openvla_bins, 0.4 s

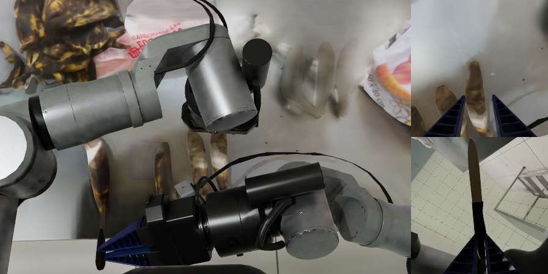R -142 163 665, -95 21 21, 28 86 42, 12. L 30 -14 848, 7 18 98, 100 5 -8, 38. Camera 856, 11 -26 -96

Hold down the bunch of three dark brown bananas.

128 128 128 128 128 128 0 128 130 135 128 128 128 94
